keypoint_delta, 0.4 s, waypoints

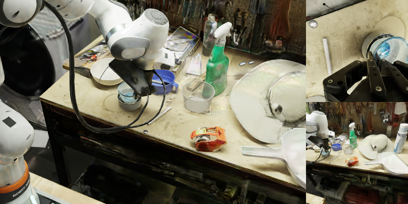R -55 877 1084, -19 96 18, -68 -26 69, 6. Camera 939, 0 64 77, 100 0 0

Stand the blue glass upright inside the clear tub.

R508412500499498504507502497
